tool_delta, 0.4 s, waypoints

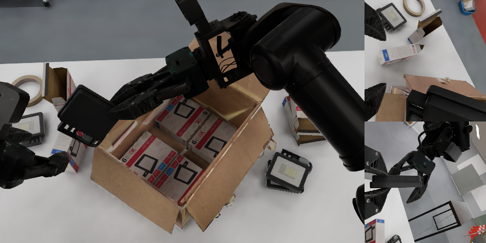R -118 521 309, -90 27 -35, -20 47 86, 22. L -261 620 286, 14 82 56, 89 14 -44, 72. Camera 838, 0 88 48, 100 0 0

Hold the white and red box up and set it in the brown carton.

R516477503498473457485 L466479557500480470490
